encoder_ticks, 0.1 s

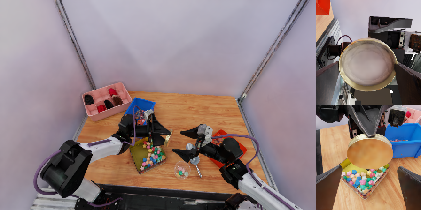R joints 31 53 27 28 -37 1, 220 -53 257, 37 93 2, 93 -37 0, 91. L joints -27 87 39 45 55 -88, 246 2 242, 13 -99 -2, 2 -2 100, 84. Camera -92 31 849, 66 3 -75, 7 -100 2
2406,2655,2352,2372,1630,2060,91,1742,3042,2492,2564,2679,1044,84

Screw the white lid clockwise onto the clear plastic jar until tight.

2455,2733,2369,2443,1691,2065,91,1742,3041,2492,2564,2679,1044,72
